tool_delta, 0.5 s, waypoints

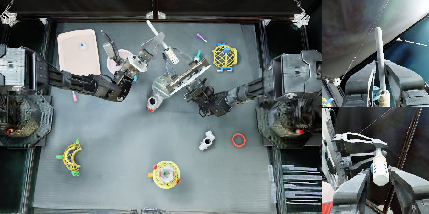R 31 710 373, -62 -44 66, 79 -34 52, 27. L 6 669 402, 59 -46 66, 0 -82 -57, 4. Camera 934, 1 96 27, 100 -1 0

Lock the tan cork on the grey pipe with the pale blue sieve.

R499501501498498498473 L500500500500500500496
